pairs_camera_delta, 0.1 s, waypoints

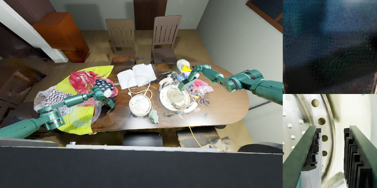R 407 -42 961, 1 49 87, 86 -45 24, 14. L -317 111 937, 1 49 87, 87 42 -24, 74. Base. Camera 885, -1 -49 -87

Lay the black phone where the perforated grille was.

R: position x=-4 y=-2 z=-8 rotation rx=-0.4 ry=+0.3 rz=-0.5 grip=-1 | L: position x=+8 y=+13 z=-7 rotation rx=-0.5 ry=+0.3 rz=+0.2 grip=-40
